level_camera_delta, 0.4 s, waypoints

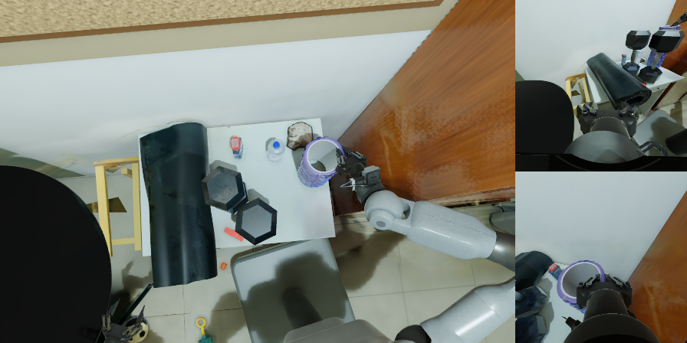R 268 1096 268, -21 67 71, 95 -2 31, 14. L -430 1234 -247, 20 59 78, 97 0 -25, 89. Camera 1421, 0 99 17, 100 0 0

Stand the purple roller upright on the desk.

R507504499499503502486
